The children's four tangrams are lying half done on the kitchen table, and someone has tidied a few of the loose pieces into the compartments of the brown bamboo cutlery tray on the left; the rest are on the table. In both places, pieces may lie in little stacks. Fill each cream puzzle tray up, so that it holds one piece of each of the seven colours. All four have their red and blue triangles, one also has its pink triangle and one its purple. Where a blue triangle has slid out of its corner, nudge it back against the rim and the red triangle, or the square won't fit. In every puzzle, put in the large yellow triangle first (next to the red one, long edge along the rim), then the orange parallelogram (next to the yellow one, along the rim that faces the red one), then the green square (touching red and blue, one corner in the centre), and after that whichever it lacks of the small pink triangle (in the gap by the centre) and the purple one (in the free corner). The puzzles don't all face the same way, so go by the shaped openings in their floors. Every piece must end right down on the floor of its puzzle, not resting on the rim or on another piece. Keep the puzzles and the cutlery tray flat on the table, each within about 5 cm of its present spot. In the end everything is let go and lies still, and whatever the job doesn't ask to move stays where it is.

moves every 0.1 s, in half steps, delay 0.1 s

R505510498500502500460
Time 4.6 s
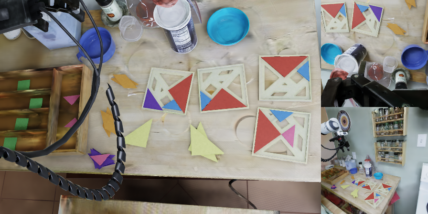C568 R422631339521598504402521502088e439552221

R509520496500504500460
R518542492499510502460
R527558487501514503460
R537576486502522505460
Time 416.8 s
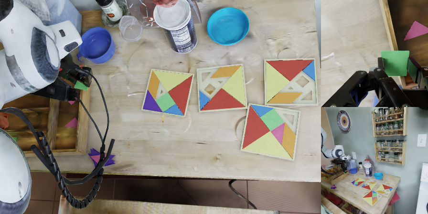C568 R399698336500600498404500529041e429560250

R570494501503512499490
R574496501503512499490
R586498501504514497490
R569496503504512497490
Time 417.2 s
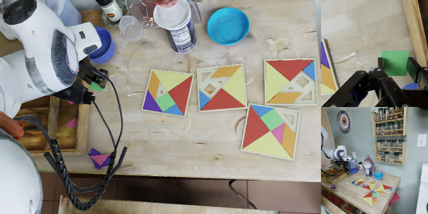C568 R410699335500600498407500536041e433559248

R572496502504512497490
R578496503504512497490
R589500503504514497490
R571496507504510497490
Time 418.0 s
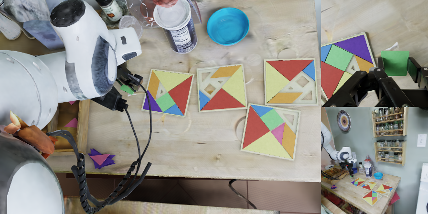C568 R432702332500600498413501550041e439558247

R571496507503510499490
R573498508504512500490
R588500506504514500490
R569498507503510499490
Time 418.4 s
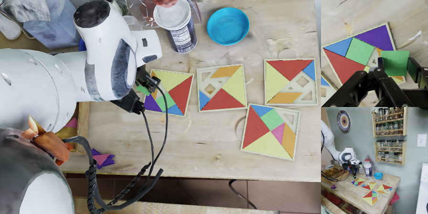C568 R444704331500600498417501555041e441558247

R573498508503510499490
R577500510503510499490
R586502510503512499490
R597506509503512499490
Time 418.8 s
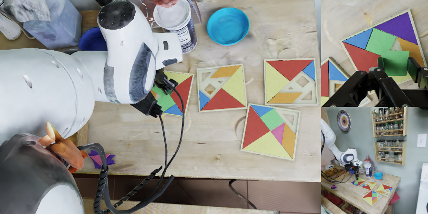C568 R454704329500600498420501560041e443558247

R602508509503512499490
R586508512502510496490
R584510513502508496490
R580510516502508496490
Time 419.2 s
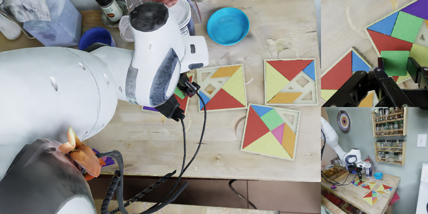C568 R467706328499600499425500566041e446558248

R569508519502506496490
R567508520
R560506523
R555506525500502496490
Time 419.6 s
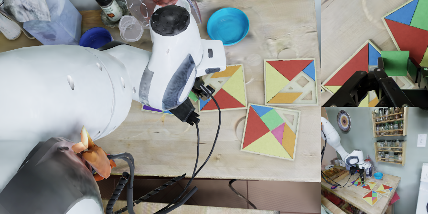C568 R475707326498600499427499568041e447559250

R547504527
R541504529
R539504528
R538506527502502496490
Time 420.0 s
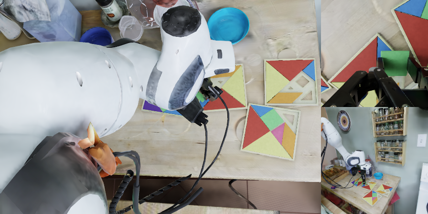C568 R480708326499600499428500569041e448559252

R538506527
R533504527
R528506529
R525510529
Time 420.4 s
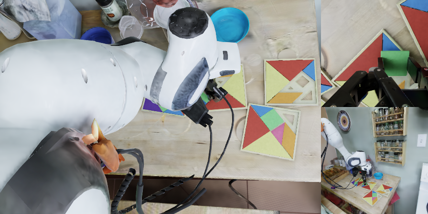C568 R482709325499600499429499570041e448560253

R521508529
R519506528
R518502530
R515500531
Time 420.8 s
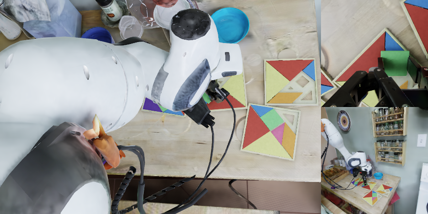C568 R483710325499600499429500570041e448560254

R515498531
R515498531
R514500525
R509502516
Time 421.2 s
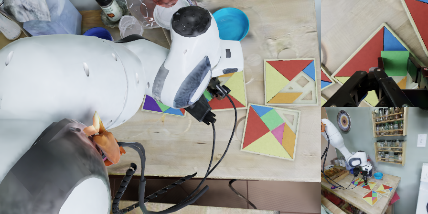C568 R484710327500600500429500570041e448561255

R503504506
hold
hold
R497496496
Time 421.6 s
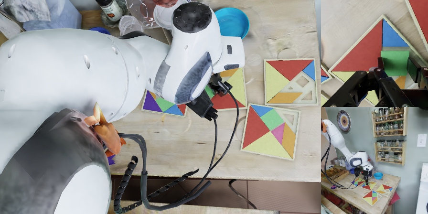C568 R486711329501600500428500570041e447562257

R497496496
R497496496
R496496498
R496496498
R496496498
R496496498
R496496498
R496502498
R496508498
R497512496
R497514496
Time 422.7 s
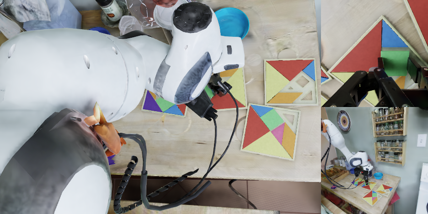C568 R485711329500600500428500570041e447562257

R500514496
R502514496
R503514495
R503512495
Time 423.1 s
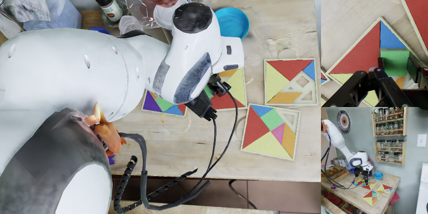C568 R485711329499600500428499570041e447562257

R503512495
R503512495
R505512496
R504508497
R504504502
R503502504
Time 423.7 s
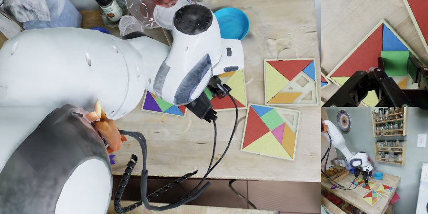C568 R485712328499600499428500570041e447563258

R503500504
hold
hold
hold
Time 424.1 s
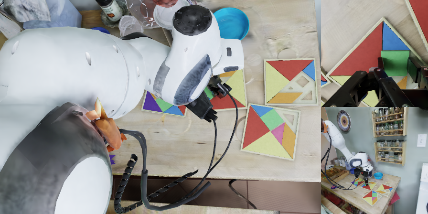C568 R485713329500600500428500570041e447563259

hold
hold
R498500499500500500514
R498502499500500500505
R498502499500500500505
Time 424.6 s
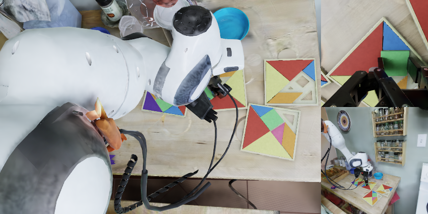C568 R485713329500600500428500570045e447563259

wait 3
R499500502
R498500504
R497500505
R494500506
R493500508
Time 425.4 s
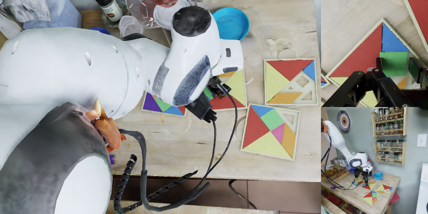C568 R484713329500600500428500570046e447563259

R494500511
R495498509
R498498508
R500498509
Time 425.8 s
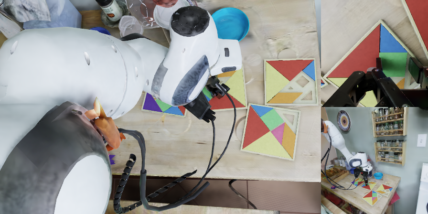C568 R484713329500600500428500569046e447563259

R500498509
R500498509
R499498506
R499500506
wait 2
